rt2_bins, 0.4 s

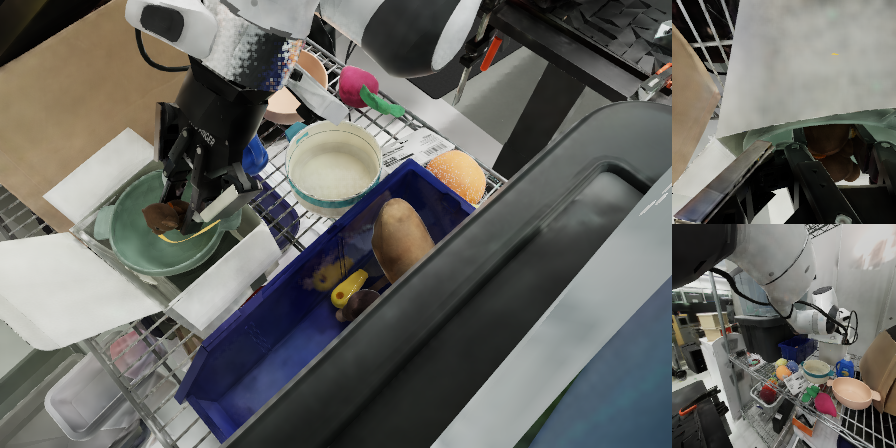R 918 -73 129, 62 1 -79, 0 100 1, 33. Camera 938 208 546, -28 -35 -89, -76 65 -1

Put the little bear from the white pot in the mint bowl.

0 128 128 128 128 128 128 255
